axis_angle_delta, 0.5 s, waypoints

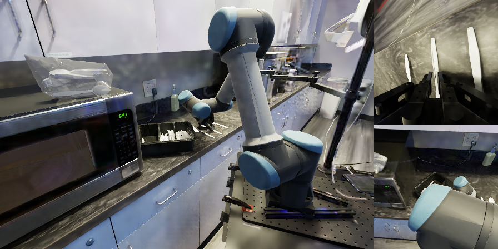R 356 -407 26, -42 -48 -77, 50 58 -64, 10. Camera 192 589 493, 28 -87 -41, -95 -30 -2

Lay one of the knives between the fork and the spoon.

position: 1.0 1.2 3.7; gripper: 1.0
